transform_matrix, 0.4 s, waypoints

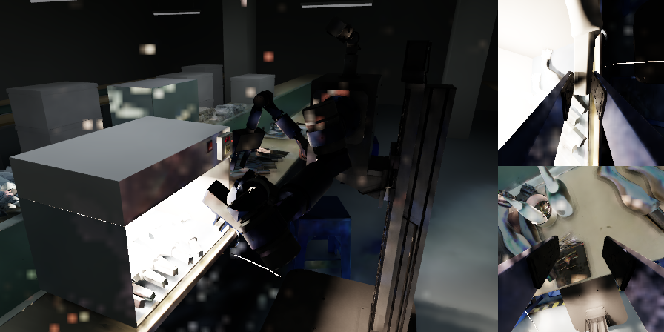R 444 -139 146, 34 -3 -94, -36 -93 -10, 54. L 318 282 110, 48 -45 -75, -84 0 -54, 22. Camera -123 1132 653, 35 -87 -34, -93 -38 0
right matrix: 0.867 -0.362 0.343 0.444 -0.373 -0.927 -0.035 -0.139 0.330 -0.098 -0.939 0.146; gripper: 0.054
left matrix: -0.244 -0.840 0.484 0.318 -0.892 -0.001 -0.452 0.282 0.380 -0.542 -0.749 0.110; gripper: 0.022

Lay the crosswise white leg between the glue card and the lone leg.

right matrix: 0.682 -0.724 0.102 0.415 -0.719 -0.690 -0.084 -0.036 0.131 -0.016 -0.991 0.189
left matrix: 0.036 -0.904 0.427 0.307 -0.916 -0.201 -0.348 0.208 0.400 -0.378 -0.835 0.105; gripper: 0.000
